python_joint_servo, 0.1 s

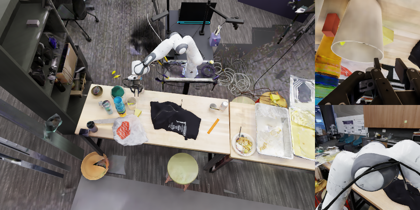R joints -67 24 0 -108 67 133 -124, 381 -584 150, 72 -1 -69, -9 99 -11, 30. Camera 1412 -373 1897, -47 0 -88, 0 100 0
arm.servo_j([-1.171, 0.427, 0.003, -1.884, 1.173, 2.313, -2.172])
arm.gripper.move(0.030)

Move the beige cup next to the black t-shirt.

arm.servo_j([-1.164, 0.445, 0.008, -1.874, 1.180, 2.327, -2.173])
arm.gripper.move(0.029)
